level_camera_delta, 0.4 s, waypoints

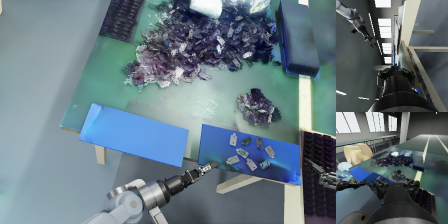R 528 626 200, -28 57 77, 94 -1 35, 103. L 296 784 196, 89 0 46, 0 100 -1, 7. Camera 853, 17 90 41, 98 -19 0

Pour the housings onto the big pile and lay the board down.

R501500499500500500500 L470480550501499500493
